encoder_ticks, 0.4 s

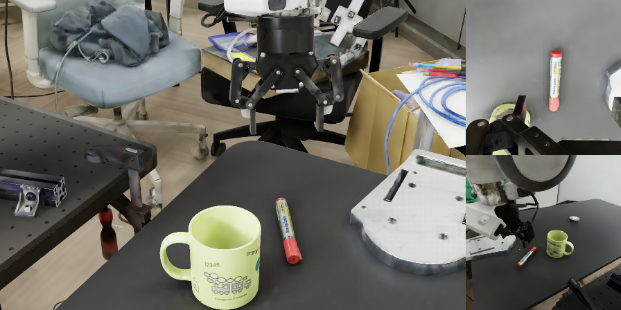R joints 47 21 -2 -135 -29 151 129, 367 330 129, 14 -19 -97, 84 54 2, 88. Camera 658 -344 551, -41 74 -53, 87 49 0
2578,2287,2031,516,1719,3762,3515,88

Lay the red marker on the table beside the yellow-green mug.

2576,2295,2032,515,1720,3769,3514,88
